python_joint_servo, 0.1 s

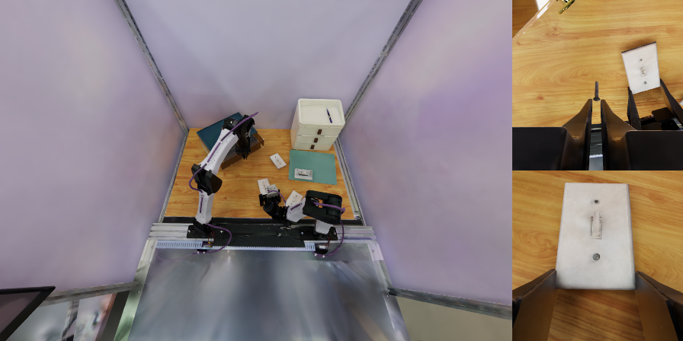R joints 73 100 24 45 52 25, 218 -31 27, 91 27 -32, 29 -96 1, 69. L joints -29 122 137 -90 -2 -27, 360 95 218, 24 -10 -96, -4 -99 10, 5. Camera -158 25 954, 50 1 -86, 2 -100 0
right.servo_j([1.268, 1.753, 0.411, 0.783, 0.907, 0.445])
right.gripper.move(0.069)
left.servo_j([-0.506, 2.134, 2.398, -1.564, -0.029, -0.472])
left.gripper.move(0.005)

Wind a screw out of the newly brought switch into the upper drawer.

right.gripper.move(0.056)
left.servo_j([-0.432, 2.093, 2.398, -1.486, 0.054, -0.129])
left.gripper.move(0.000)
